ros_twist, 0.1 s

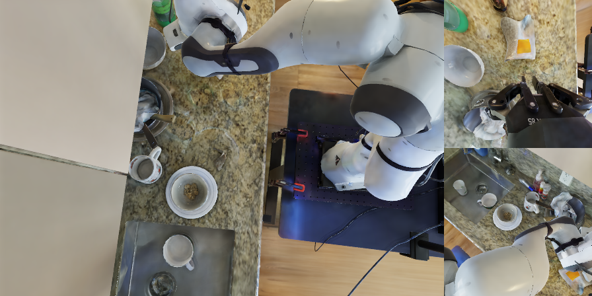R 541 -276 334, 0 0 -100, -94 34 0, 25. Camera 431 149 1181, 1 -16 -99, -99 -10 0

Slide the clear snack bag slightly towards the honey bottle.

twist: {linear: {x: -0.001, y: 0.000, z: -0.007}, angular: {x: 0.00, y: 0.00, z: 0.00}}
gripper: {position: 0.025}
